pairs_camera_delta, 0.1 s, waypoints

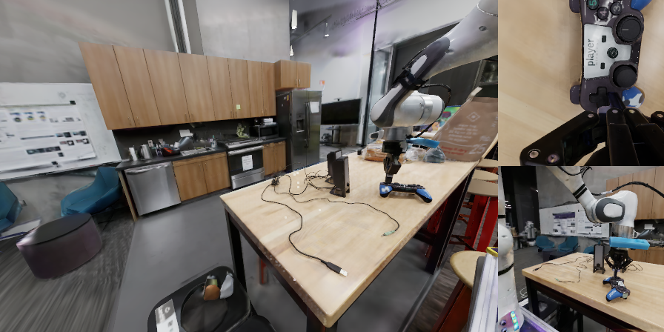R 589 58 659, 3 98 21, -46 20 -87, 0. Camera 364, -9 -95 -30

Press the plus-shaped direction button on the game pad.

position x=+4 y=+15 z=+9 rotation rx=+0.4 ry=+0.3 rz=-0.4 grip=+1
